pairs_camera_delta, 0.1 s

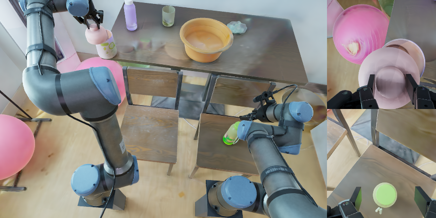R 422 31 1003, -23 7 97, 91 -35 24, 74. L -351 -416 1001, -5 29 96, 100 -6 6, 45. Camera 1180, 3 -52 -85

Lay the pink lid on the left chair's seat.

R: position x=+0 y=+0 z=+0 grip=+1 | L: position x=+1 y=-8 z=-14 rotation rx=-0.1 ry=+0.0 rz=+0.0 grip=-40
